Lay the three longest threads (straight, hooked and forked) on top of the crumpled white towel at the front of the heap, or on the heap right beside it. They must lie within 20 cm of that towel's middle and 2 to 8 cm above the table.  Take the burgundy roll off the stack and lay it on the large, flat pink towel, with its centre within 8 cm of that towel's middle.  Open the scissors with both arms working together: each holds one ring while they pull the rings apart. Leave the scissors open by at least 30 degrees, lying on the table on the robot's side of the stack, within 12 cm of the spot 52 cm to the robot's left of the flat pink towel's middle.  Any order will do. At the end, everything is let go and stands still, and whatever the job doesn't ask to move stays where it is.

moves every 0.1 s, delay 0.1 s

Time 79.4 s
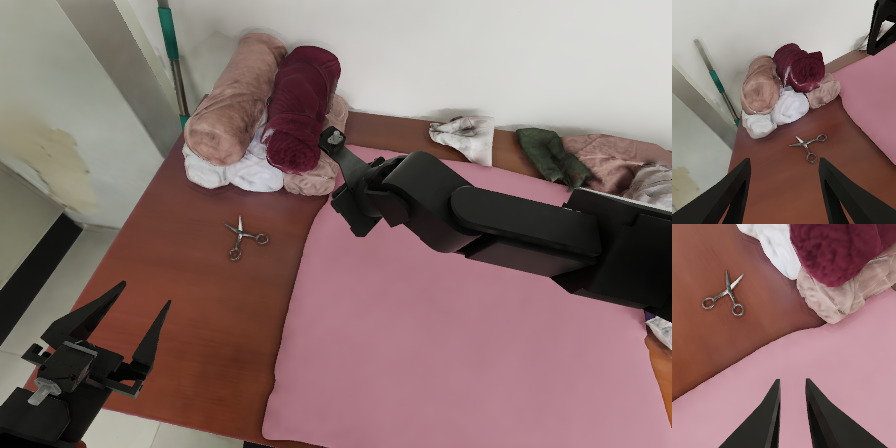C560 R503605321456579543567496575019e599572287 L443592279523518596586543472052e379555188

R529484501504507506500 L502494504496495491500
R539484501505508505500 L503492505497495491500
R531488503504506502500 L502492505499496493500
R527487501504506503506e522498479 L501492505498496493506
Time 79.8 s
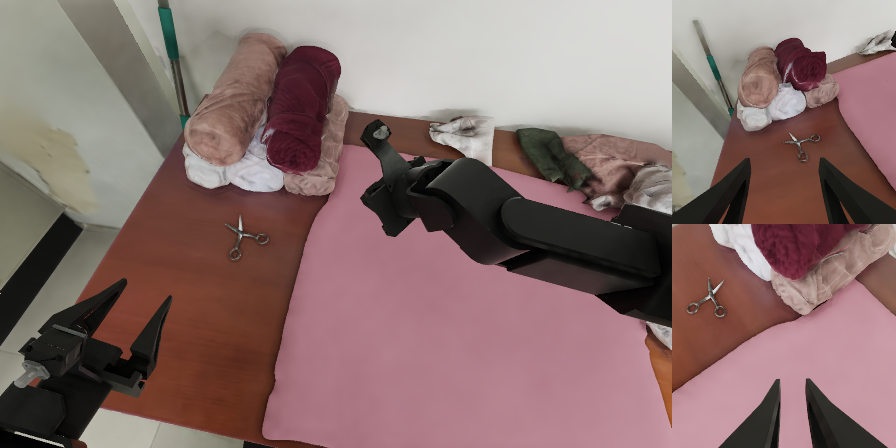C560 R516602322458574552574495567019e610571279 L443591280520522595591531474052e380556188

R530483502505507505506e524498475 L500493505496494492506
R538485500504508505500 L501490506497494491500
R532488502503507503500 L502491506499496493500
R527487501503506503500 L501491506499496494500
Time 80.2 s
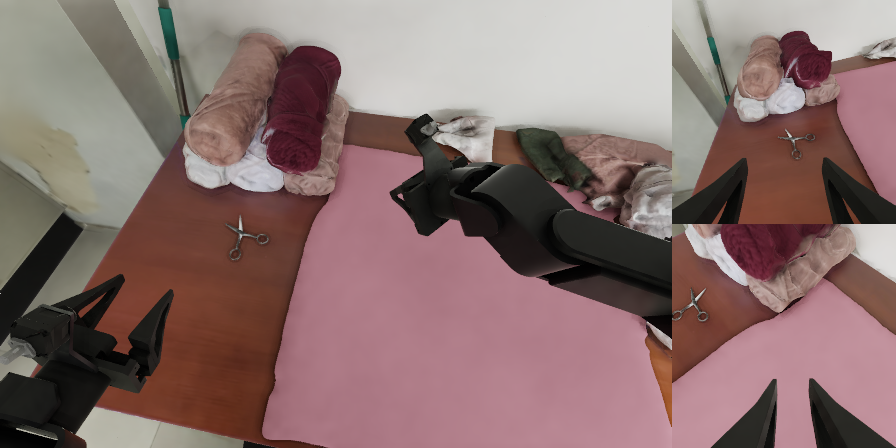C560 R528598323460569560580496559024e619569270 L443589281517528595595520477057e381557188

R530485500504507505500 L500493505497494492500
R538485500504508504500 L501490506498494491500
R531489501503506502500 L501492505499496493500
R527487501504506503506 L506492517499497498508
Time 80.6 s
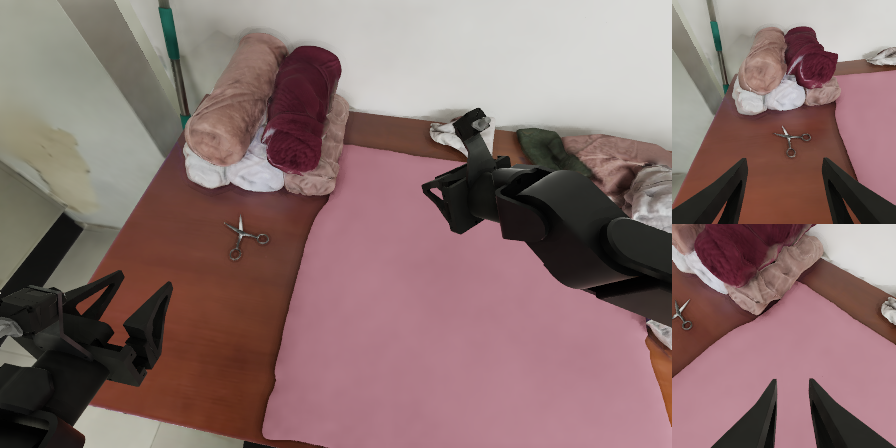C560 R539595323462564567586497552024e627565261 L443588282514532594598510482057e383562189

R531485501505507504506 L512496527496497501508e520546518
R539486499504508504500 L518489536499497500505
R531488501503506502500e516488476 L514494523
R513492500502503500500e506497488 L515494524499499499506
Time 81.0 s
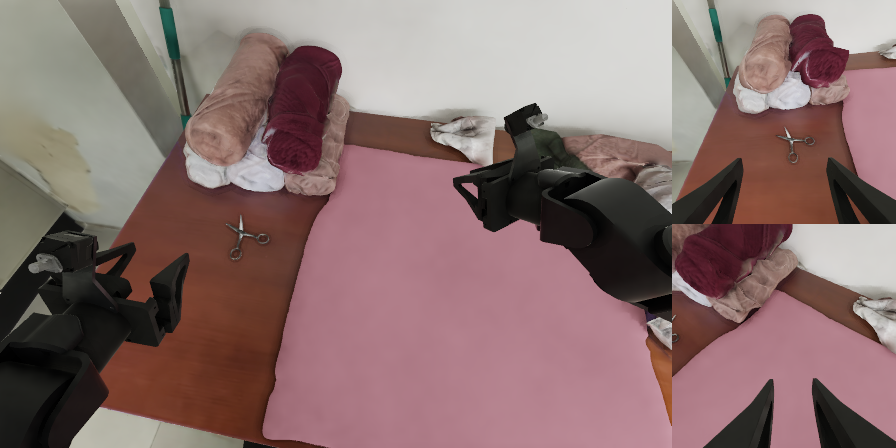C560 R550592323465559573590500544029e633561254 L446586292509539592598511485064e388574196

R501493500 L516501527493498502506
R497493500 L520492539498498500500
R497494500 L519495538497498500506
R498494500 L518501536495498502506
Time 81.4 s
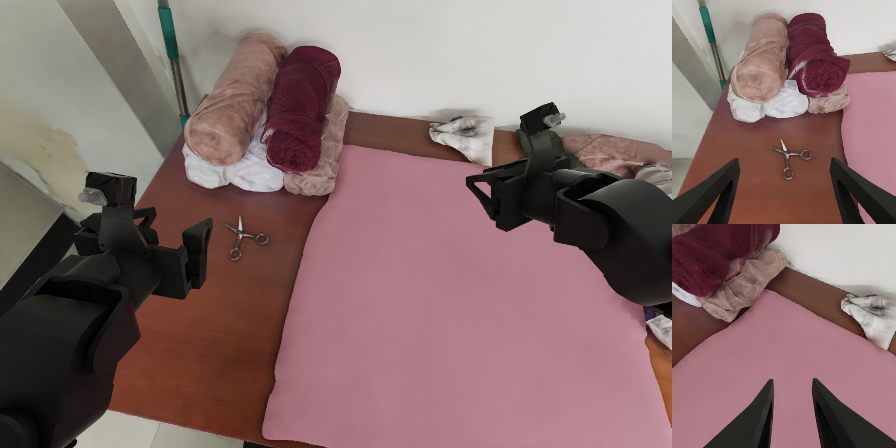C560 R552591323466558574591499542029e634560252 L452585304506548588598513487072e397589214

R498494501 L520500537495498501500
R499495501 L520498538495498501507
R499497501 L520499538494498502506
R499497501 L520499538494498502500
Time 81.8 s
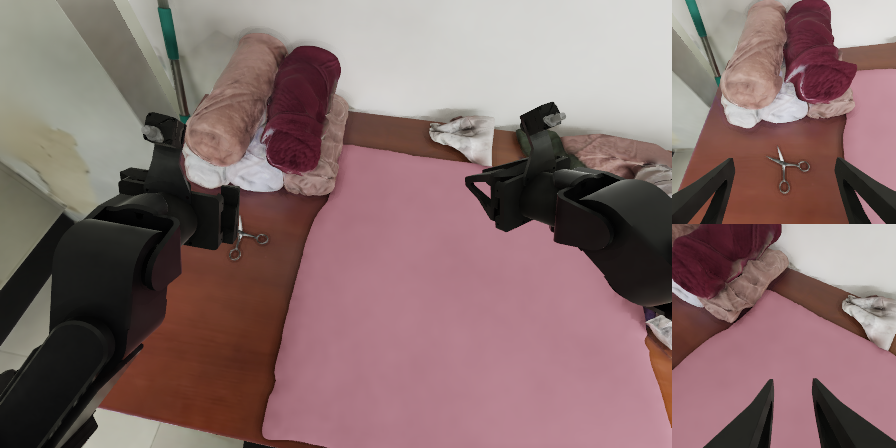C560 R552591323466558574590499543029e634560252 L458584317501556583598515488080e406597234

R500498501 L521499538495499502506e533509547
L521500537494499502506e533506544
L520501537493497501500
L519497539494497502507
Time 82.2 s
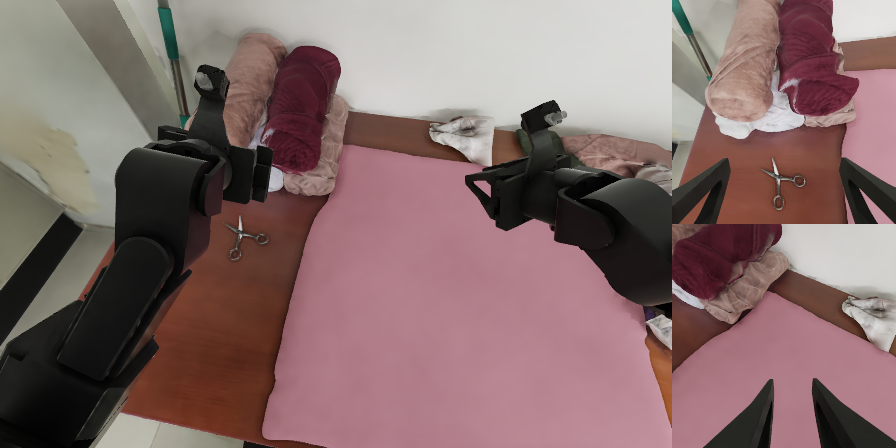C560 R551590323466558574590499543029e634560252 L463584329498563578598517489084e416599249

L522500538494499503506
L516500524496500502500
L516508522495499501500
L511503514496499501500e518494509
